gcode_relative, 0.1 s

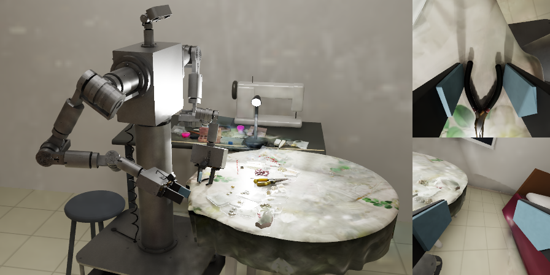R 310 -408 155, 93 1 -37, 11 -96 26, 82. L 239 6 18, -5 -34 -94, -99 14 0, 48. Camera 857 -1679 869, -32 88 -34, 94 34 0

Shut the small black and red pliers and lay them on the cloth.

T2 G91 G1 X-0.1 Y0.2 Z7.0 A0.0 B0.0 C0.0 S25.4
